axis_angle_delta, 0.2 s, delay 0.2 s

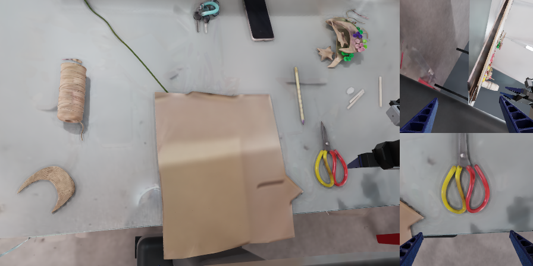R 214 -334 143, 0 0 -100, 0 -100 0, 102. L -10 167 17, 73 -60 -33, 42 2 91, 76. Camera 154 199 700, 23 -20 -95, -4 -98 20

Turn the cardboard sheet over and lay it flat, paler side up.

right position: 0.0 0.0 0.0; gripper: 10.3
left position: 5.0 -4.0 -0.6; rotation: -0.65 -0.75 0.08 0.5; gripper: 7.5
